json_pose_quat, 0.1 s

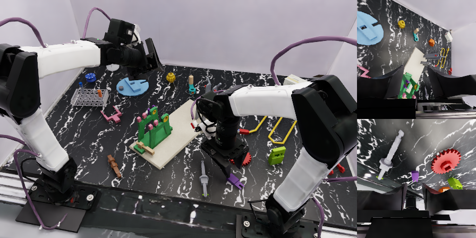R 151 -166 57, 4 -3 -100, 77 -63 5, 45. L 398 128 202, 76 -33 -55, 1 -85 52, 69. Camera -351 -97 716, 71 13 -69, 18 -98 0
{"right": {"position": [0.151, -0.166, 0.057], "rotation": [0.023, 0.903, 0.428, 0.011], "gripper": 0.045}, "left": {"position": [0.398, 0.128, 0.202], "rotation": [0.243, 0.874, 0.117, 0.404], "gripper": 0.069}}

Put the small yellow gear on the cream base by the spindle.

{"left": {"position": [0.429, 0.128, 0.182], "rotation": [0.209, 0.867, 0.079, 0.445], "gripper": 0.070}}
